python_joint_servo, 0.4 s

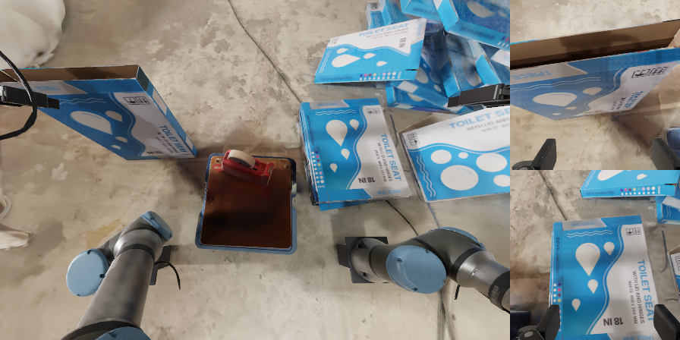R joints -72 -54 -111 -78 83 16, 378 -502 620, 49 0 -87, -1 -100 -1, 87. L joints -50 -55 -108 -85 73 42, 381 489 624, 47 -1 -88, -9 -100 -4, 88. Camera 95 -2 968, 33 -1 -94, -1 -100 0
right.servo_j([-1.264, -0.950, -1.934, -1.356, 1.447, 0.280])
right.gripper.move(0.087)
left.servo_j([-0.871, -0.963, -1.890, -1.487, 1.279, 0.739])
left.gripper.move(0.088)

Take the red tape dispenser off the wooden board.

left.servo_j([-1.193, -1.137, -1.795, -1.508, 1.399, 0.816])
